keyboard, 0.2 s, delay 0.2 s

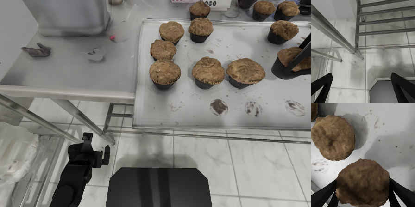R 315 224 236, -21 96 19, 66 0 75, 71. L -253 597 132, -9 73 67, 99 16 -4, 99. Base. Camera 298, 0 87 50, 100 0 0

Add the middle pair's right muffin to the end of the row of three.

R> f8 x2
